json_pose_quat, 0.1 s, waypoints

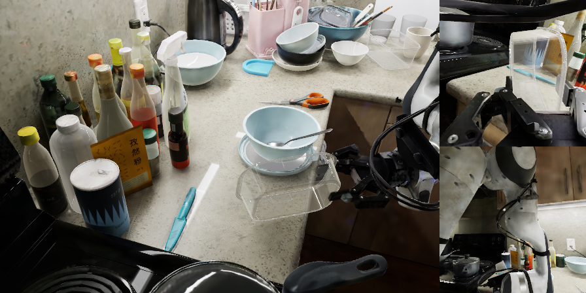R 467 97 96, 70 72 0, 70 -68 22, 59. Camera 364 658 593, 41 -68 -61, -85 -52 0
{"arm": {"position": [0.467, 0.097, 0.096], "rotation": [0.203, -0.618, -0.344, -0.677], "gripper": 0.059}}

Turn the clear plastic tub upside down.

{"arm": {"position": [0.469, 0.100, 0.096], "rotation": [0.440, -0.701, -0.088, -0.554], "gripper": 0.018}}
